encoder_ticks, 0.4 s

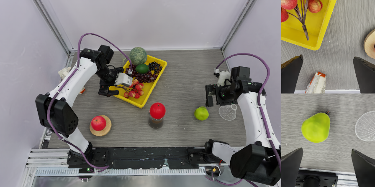R joints -13 66 59 -60 -8 -18, 228 -343 157, 41 4 -91, 11 -99 0, 83. L joints -19 99 93 -77 16 79, 315 180 179, 3 -31 -95, -99 15 -8, 84. Camera -113 15 853, 50 2 -87, 0 -100 -3
1898,2799,2718,1370,1958,1848,83,1831,3170,3112,1172,2232,2945,84

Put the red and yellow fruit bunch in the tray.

1898,2799,2718,1370,1958,1848,84,1833,3159,3124,1161,2251,2951,84
